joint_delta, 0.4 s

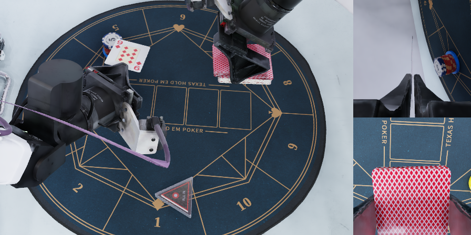R joints 25 123 115 -68 -31 -62, 388 -59 141, -3 56 -83, 100 1 -2, 63. L joints -28 86 27 39 9 93, 367 123 129, 75 -57 -34, -28 19 -94, 0. Camera -127 16 731, 56 2 -83, 4 -100 0

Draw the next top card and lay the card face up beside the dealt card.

R500500500500500500493 L461545556394438337500
